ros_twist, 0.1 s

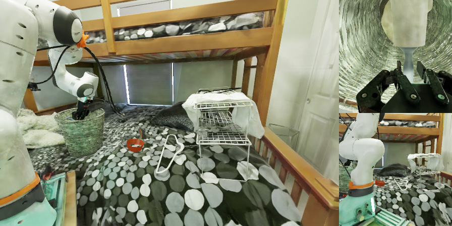R 165 576 223, -35 33 -88, -68 -73 0, 40. Camera 205 -492 523, 52 81 -29, 83 -55 -4

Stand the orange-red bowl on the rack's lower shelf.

twist: {linear: {x: 0.019, y: -0.016, z: 0.092}, angular: {x: -0.04, y: -0.02, z: -0.10}}
gripper: {position: 0.040}
